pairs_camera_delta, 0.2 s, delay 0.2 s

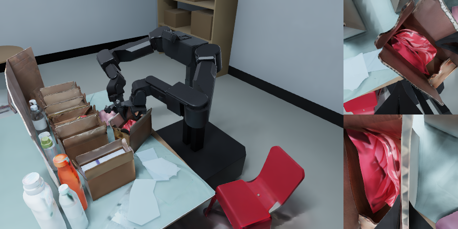R -255 23 1287, 25 92 30, -84 5 54, 4. L -172 12 1156, -17 73 67, -27 -69 68, 0. Base. Camera 893, 0 -83 -56

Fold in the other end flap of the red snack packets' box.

R: position x=-1 y=+3 z=+3 rotation rx=+0.4 ry=+0.4 rz=+0.3 grip=-2 | L: position x=-50 y=+20 z=-31 rotation rx=+1.9 ry=-2.4 rz=-5.1 | base forward=+0 left=+0 turn_left=+0.0
